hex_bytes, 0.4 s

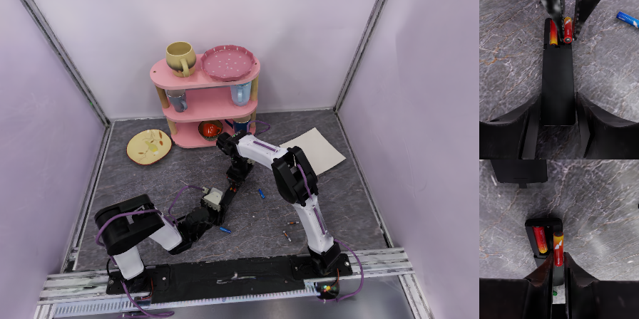R -22 893 490, 5 100 0, 85 -4 -52, 9. L -79 900 415, 46 32 82, 87 0 -49, 38. Camera 925, -1 82 57, 100 1 0

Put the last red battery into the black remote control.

8008018038067FD805FFF800800800800800800FFB
